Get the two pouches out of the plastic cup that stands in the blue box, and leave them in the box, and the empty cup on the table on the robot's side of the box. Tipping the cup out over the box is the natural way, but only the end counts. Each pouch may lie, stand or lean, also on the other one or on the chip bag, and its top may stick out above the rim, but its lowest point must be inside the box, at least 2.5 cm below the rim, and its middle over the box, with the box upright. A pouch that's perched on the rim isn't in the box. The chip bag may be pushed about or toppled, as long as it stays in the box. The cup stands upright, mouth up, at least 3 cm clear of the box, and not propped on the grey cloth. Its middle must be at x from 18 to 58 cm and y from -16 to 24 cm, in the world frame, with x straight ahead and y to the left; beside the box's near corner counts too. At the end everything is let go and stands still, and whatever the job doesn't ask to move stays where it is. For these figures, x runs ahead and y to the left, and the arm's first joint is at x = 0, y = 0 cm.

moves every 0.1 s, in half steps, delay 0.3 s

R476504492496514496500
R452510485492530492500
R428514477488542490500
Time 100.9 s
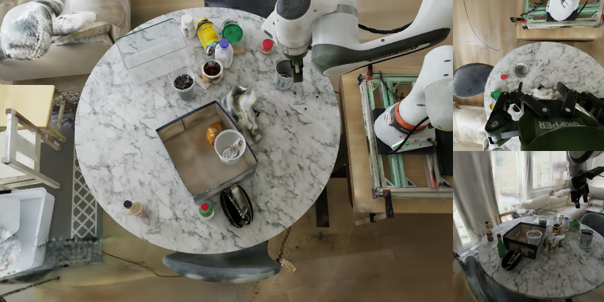C572 R551727393522596519506518402089e653636368

R412516476484550486500
R406518478484554484500
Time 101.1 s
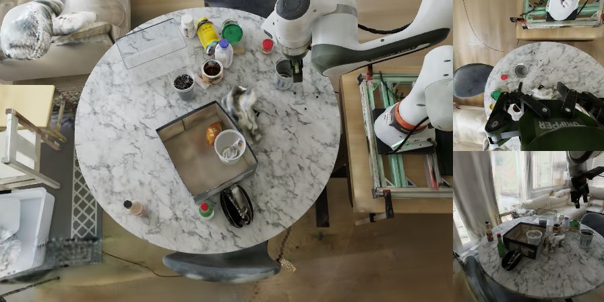C572 R550728392523596519504518402089e651636368

R402516478484554484500
R402516476484554484500
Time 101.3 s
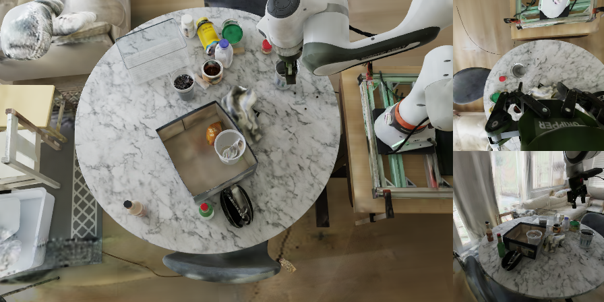C572 R545729390526596512493515401089e644637369

R404514474484554484500
R403514472482554484490
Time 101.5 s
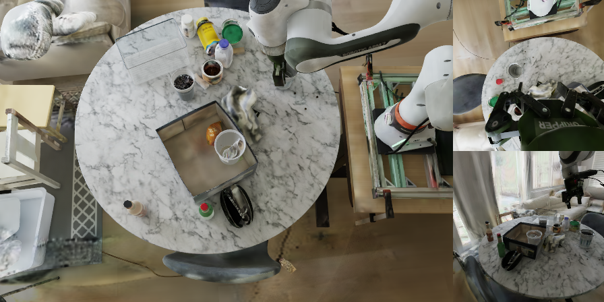C572 R541731388529595507484512402089e637638370

R405514472482554482490
R405514472484554482486
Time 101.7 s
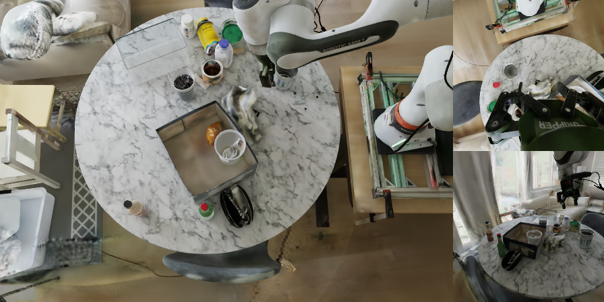C572 R534732387532595500472509405089e629641371

R405516470484554484494
R405518468484554484489
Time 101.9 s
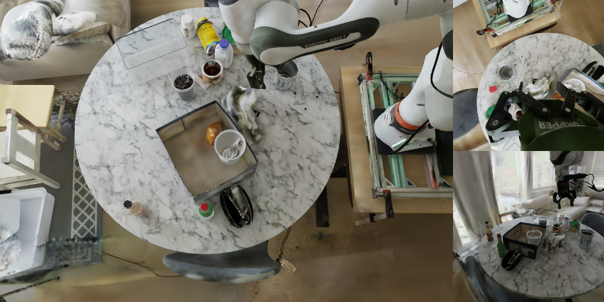C572 R529734384535593492460507409082e621644372

R407518468484554484494
R411520468484554484487
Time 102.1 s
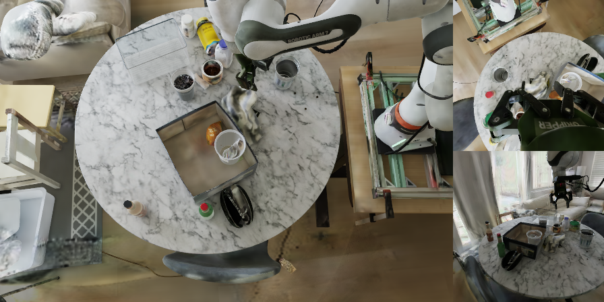C572 R523736382536592484449505414074e614648374

R411522468484552484492
R415524466484552484487
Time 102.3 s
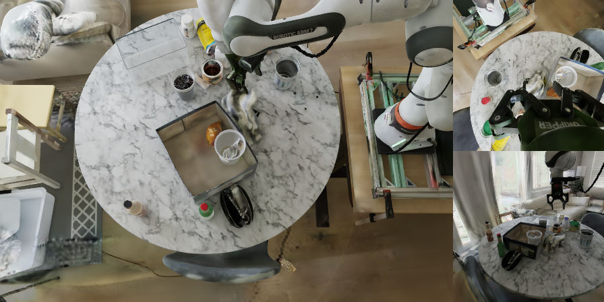C572 R517738380536590476438503421070e607652375

R417526464484552484494
R421528459482552484488
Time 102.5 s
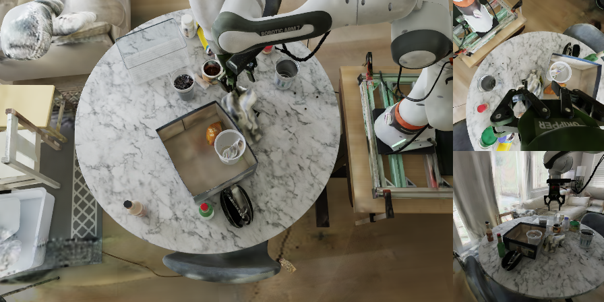C572 R511740377535588468429502430062e602657376

R423530457482552484494
R427536457484552484488
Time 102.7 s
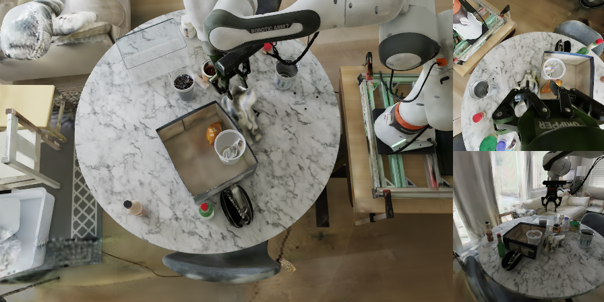C572 R504744374532585458419502442052e597662378

R427540455484554486493
R431546453484554488494
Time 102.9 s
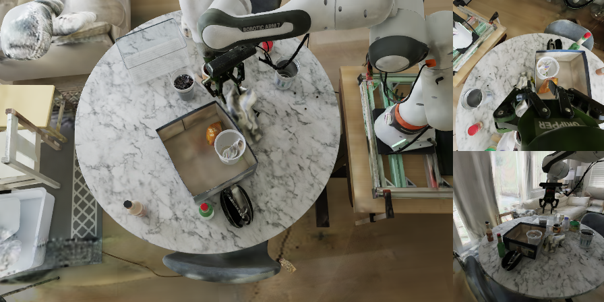C572 R501746371530583453414503449050e594665379

R439546451484554488500
R457532463488540490500
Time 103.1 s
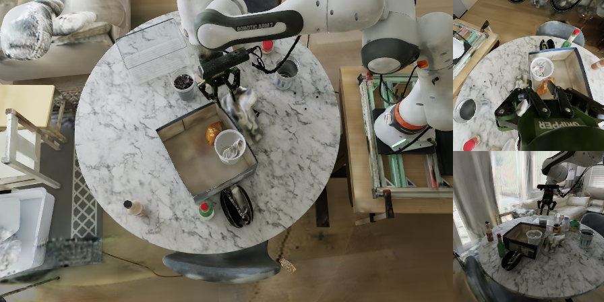C572 R497749368528580446408505460043e592668380

R473530464490534492500
R481526466492530492500
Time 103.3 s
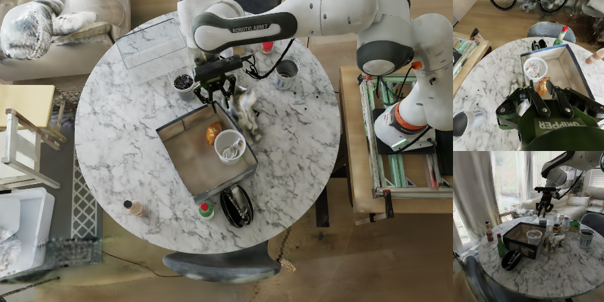C572 R492753365522577440404506472040e590671380

R485524466492528494500
R489520468492524494500
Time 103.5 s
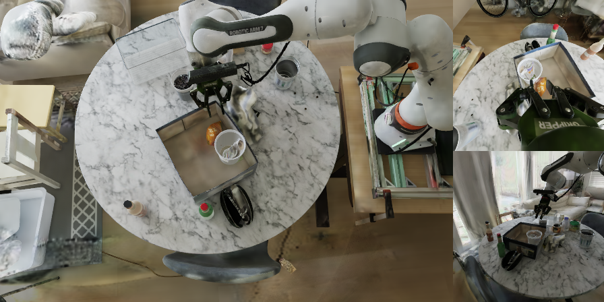C572 R489756362519575437402508480040e589672380

R493518472494518496500
R496512476496512496500
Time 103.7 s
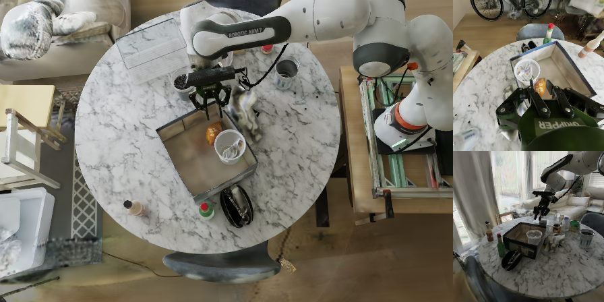C572 R487759360515574434401509487040e589672380

R498510476498510498500
R496508478498508498500
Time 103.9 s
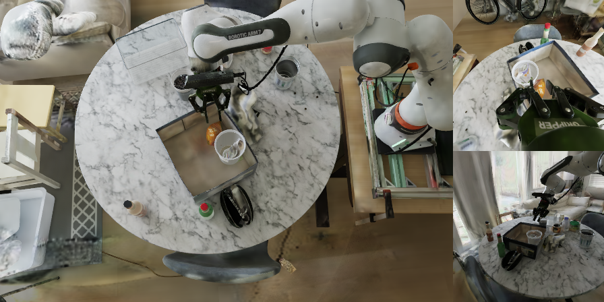C572 R487761359514573433401510490040e589672380

R496510478498508500500
R496510478498508500500
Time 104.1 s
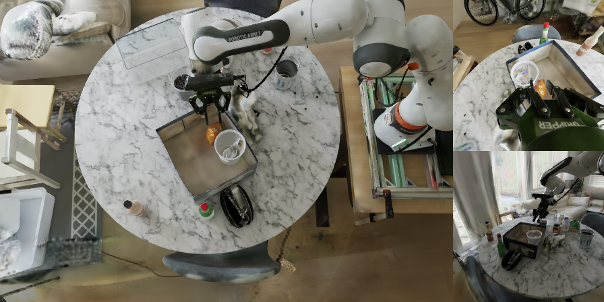C572 R487762357513572432401510491040e589672380

R496508482498506500500
R498502486498506498500
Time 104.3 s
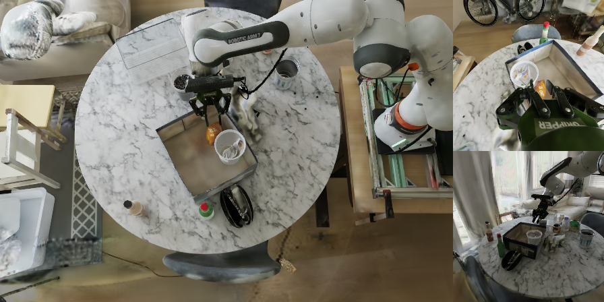C572 R487763356513572432401510492040e589672379

R496498488498506498500
R496498492498506500500
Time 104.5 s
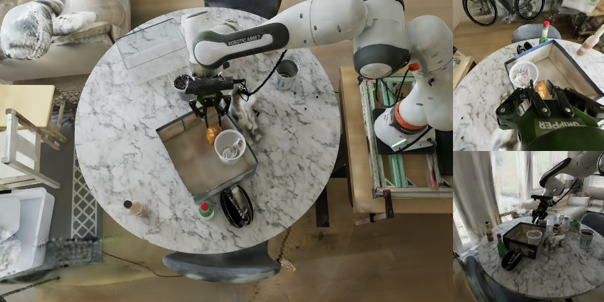C572 R487764356513572432401510492040e589672379

R496498492498506500500
R496498492498506500500
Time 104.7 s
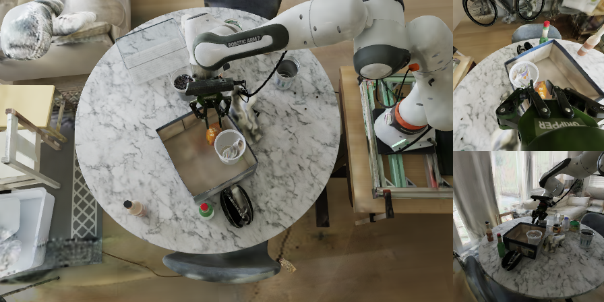C572 R487765355513572432401510492040e589672379

R496496492
R498496494
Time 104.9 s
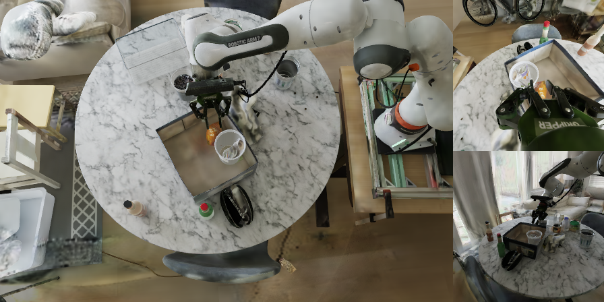C572 R487765355512572432401510493040e589672379

R500496496
R502496498
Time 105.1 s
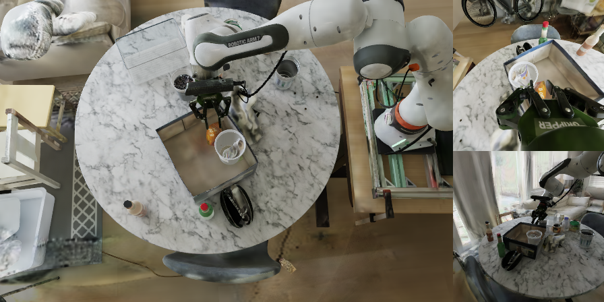C572 R487765355512572431401510493040e589672379

R502496500
R504496500
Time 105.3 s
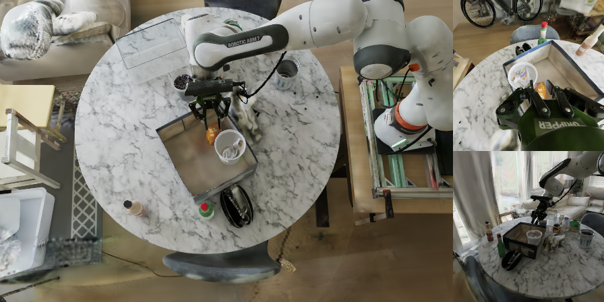C572 R486765354511572431401510494040e589672379

R502496500
hold
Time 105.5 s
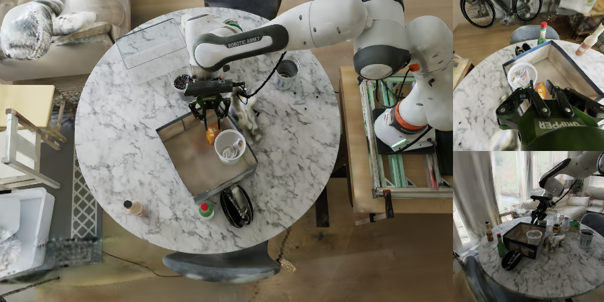C572 R486765354511572431401510495040e589672379

hold
hold
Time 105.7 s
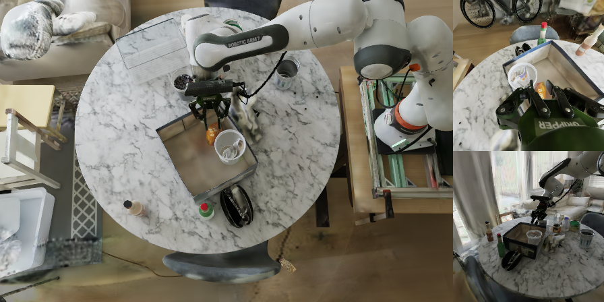C572 R486765354511572431401510495040e589672379

hold
hold
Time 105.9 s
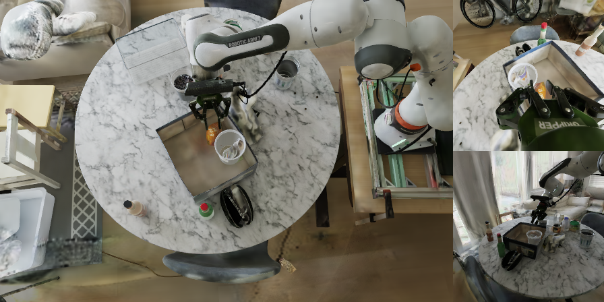C572 R486764354511572431401510495040e589672379

R502524482500500500494
R505546462500500500494
R505546462
R505552454
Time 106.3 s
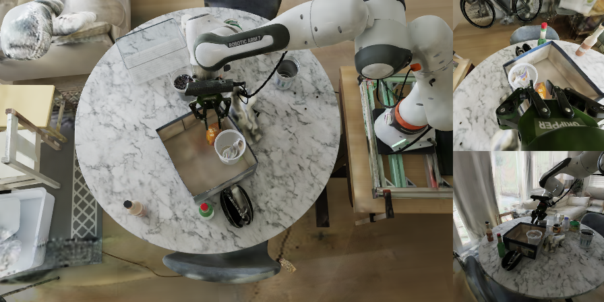C572 R486764354511572431401510495039e589672378

R505554454
R501552458498498502495
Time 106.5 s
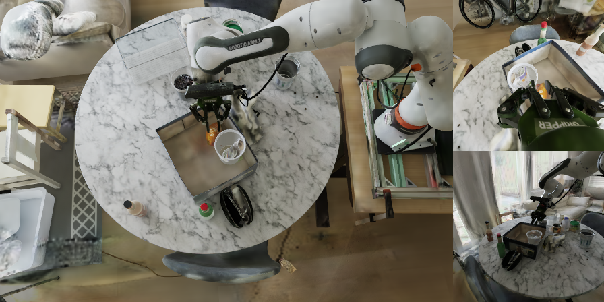C572 R487767351511572431401511496034e589672378

R501552464498498502495
R499544472
